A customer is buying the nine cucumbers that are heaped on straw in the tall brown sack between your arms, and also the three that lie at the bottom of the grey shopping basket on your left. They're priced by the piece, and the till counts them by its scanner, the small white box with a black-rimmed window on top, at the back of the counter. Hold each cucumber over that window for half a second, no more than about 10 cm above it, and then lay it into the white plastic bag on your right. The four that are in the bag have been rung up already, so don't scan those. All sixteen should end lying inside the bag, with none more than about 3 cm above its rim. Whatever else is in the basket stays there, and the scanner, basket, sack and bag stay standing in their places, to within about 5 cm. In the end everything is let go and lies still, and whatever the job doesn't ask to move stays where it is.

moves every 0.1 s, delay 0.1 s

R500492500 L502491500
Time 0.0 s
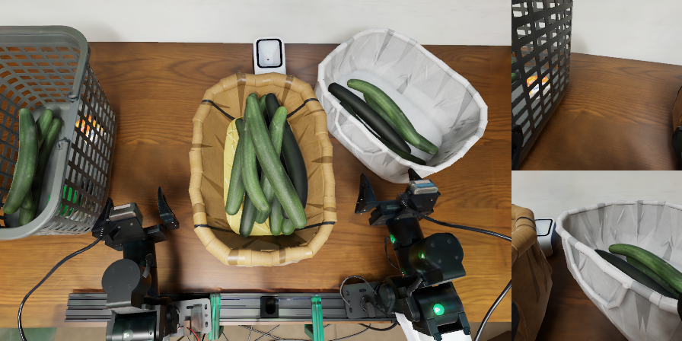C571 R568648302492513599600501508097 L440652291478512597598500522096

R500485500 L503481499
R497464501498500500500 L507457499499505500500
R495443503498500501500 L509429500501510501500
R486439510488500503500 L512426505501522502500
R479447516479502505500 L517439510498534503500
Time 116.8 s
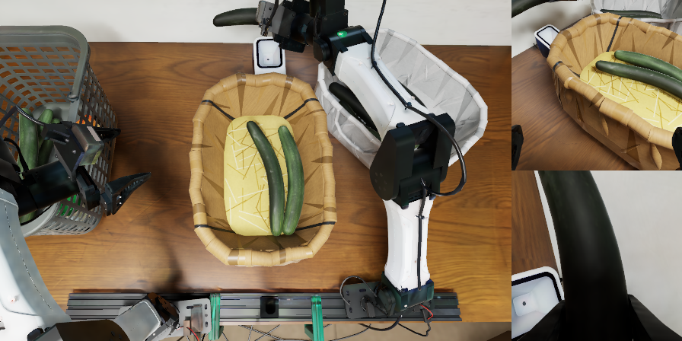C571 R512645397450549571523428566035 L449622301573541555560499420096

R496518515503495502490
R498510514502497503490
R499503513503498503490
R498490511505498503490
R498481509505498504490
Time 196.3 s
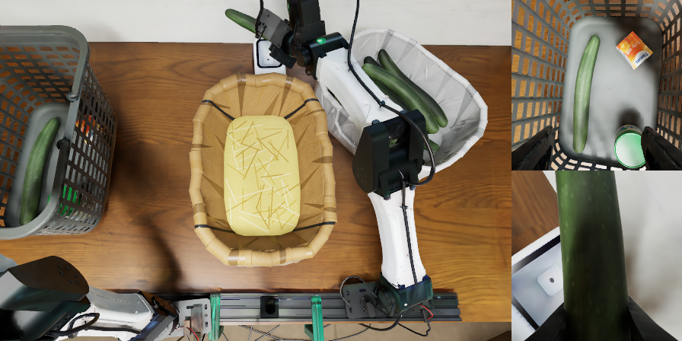C571 R518661400476565572551445566030 L383618310481585550598518507055

L502503499498506502500
L502503499498504501500
R498500499 L501503500
R498500499 L501502500
R498500499 L501502500
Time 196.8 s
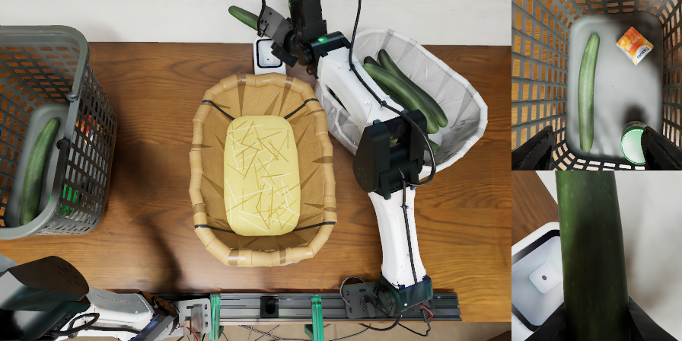C571 R518661400477565573553446565030 L383619310482585549598520501055

R498500499 L501502500
R498501499
R498500499 L501502501
R498501499 L501502501
R499501499
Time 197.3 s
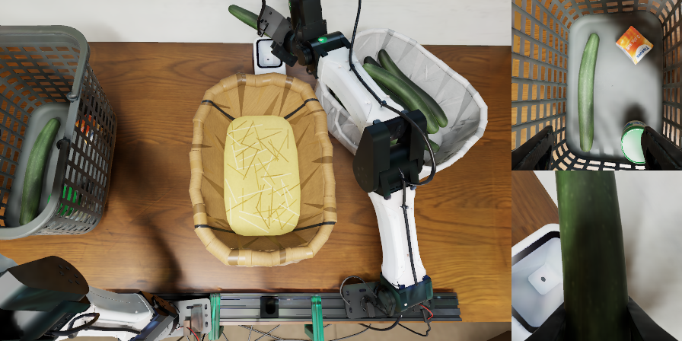C571 R518661400477564573553445565030 L383619310482585549598520501055

hold
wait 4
R502494497 L497508503501501500500
R504487496501500500490 L495516506501501501500
R510469490504500501490 L489533512502503503500
R516450485506500502490 L485544516503504505500
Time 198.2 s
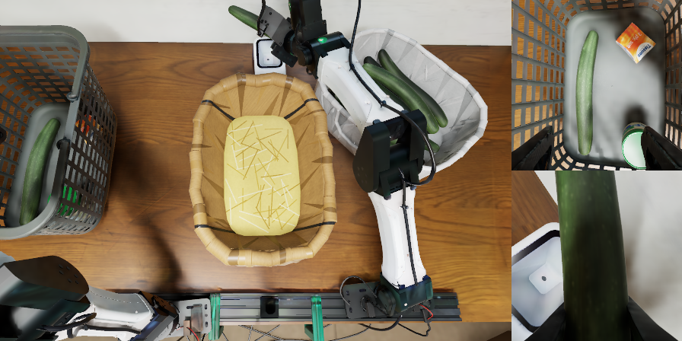C571 R518662400477565572553446566030 L381625312482586549598520501055

R531425479510501503490 L484554517502506505500
R545404476514502504490 L483557518502507506500
R561414470512503502490 L482559520502508506500
R570437466508504500490 L482566519500508505500
R573469462502504498490 L486558516500508504504
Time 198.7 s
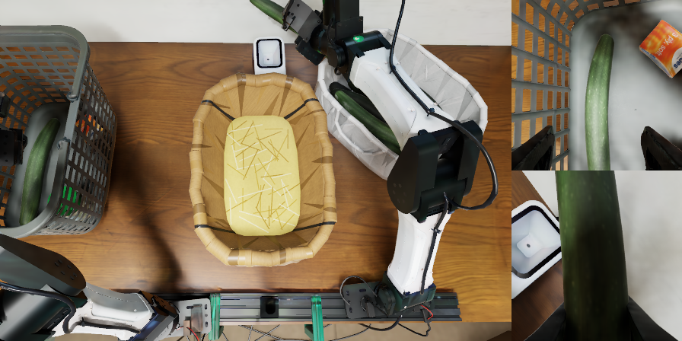C571 R534644390479560577557443560030 L372650321478582553596528497055

R572490462499504497490 L488547514500507503500
R570496462498503497490 L492528510501506503500
R569492462499503497490 L494516508502505502500
R569487461500503497490 L497505505502504502500
R568486461501502497490 L498500504502504502500
